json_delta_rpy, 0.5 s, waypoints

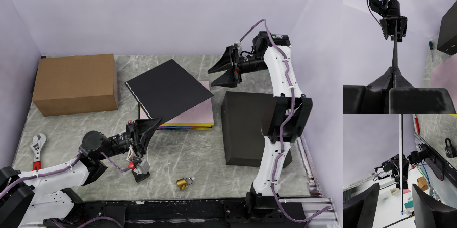R 376 -160 295, 5 95 -32, -25 -30 -92, 48. L 216 21 271, 24 -95 21, -25 -27 -93, 2. Camera -186 5 971, 52 -3 -85, -2 -100 2

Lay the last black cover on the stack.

{"right": {"position": {"x": 3.3, "y": 42.2, "z": -17.0}, "rotation": {"roll": -0.4, "pitch": -0.1, "yaw": 0.0}, "grip": 0.56}, "left": {"position": {"x": -9.5, "y": -1.4, "z": 9.8}, "rotation": {"roll": -1.9, "pitch": -0.6, "yaw": -1.9}, "grip": 0.00}}
